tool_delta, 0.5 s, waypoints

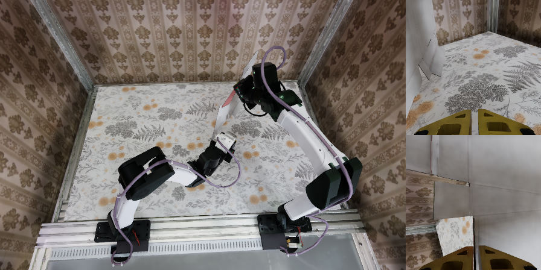R 137 624 578, -35 58 74, 56 76 -33, 1. L 128 801 470, 58 14 81, 81 2 -58, 0. Camera 935, 1 86 52, 100 -1 0

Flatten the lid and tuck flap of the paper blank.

R518546465500499500499 L500500500
